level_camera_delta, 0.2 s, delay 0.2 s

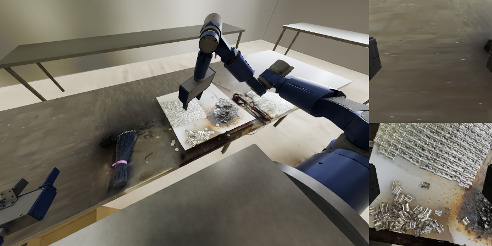R 37 388 465, -9 94 33, 72 -16 67, 86. L -529 459 125, -40 35 85, 91 1 42, 86. Base. Head -25 50. Camera 594, 0 76 65, 100 0 0

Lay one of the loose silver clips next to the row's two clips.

R507528486505518514500 L500500500 E500499
